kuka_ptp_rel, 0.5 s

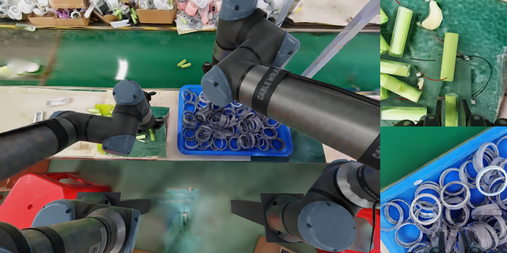R joints -46 -96 -108 -66 90 74, 454 -98 176, 0 0 -100, -50 -87 0, 19. L joints -98 -91 -141 -38 90 -24, 326 171 29, 1 1 -100, 27 -96 0, 24. Camera 69 3 747, 36 0 -93, 1 -100 0

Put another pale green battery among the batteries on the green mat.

R: GRIP(19.4)
L: PTP_REL {A1 -2.11, A2 -9.91, A3 16.73, A4 -6.72, A5 -0.05, A6 -8.99}
L: GRIP(67.1)
